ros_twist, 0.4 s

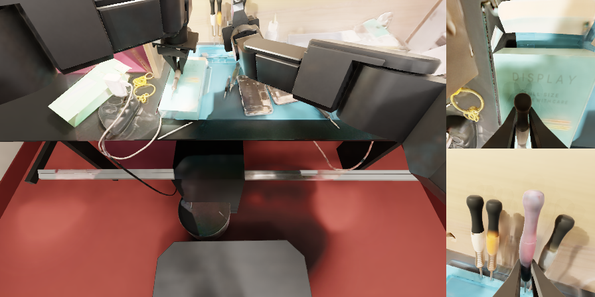R 845 -16 88, 97 15 -16, 18 -97 16, 11. L 688 145 54, 0 11 -99, -8 -99 -11, 14. Base. Camera 219 26 419, 50 0 -86, -1 -100 -1

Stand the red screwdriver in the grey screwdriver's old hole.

right_twist: {linear: {x: -0.002, y: 0.015, z: 0.004}, angular: {x: 0.02, y: 0.00, z: 0.01}}
right_gripper: {position: 0.000}
left_twist: {linear: {x: 0.000, y: 0.000, z: 0.000}, angular: {x: 0.00, y: 0.00, z: 0.00}}
left_gripper: {position: 0.000}
cmd_vel: {linear: {x: 0.000, y: 0.000}, angular: {z: 0.000}}
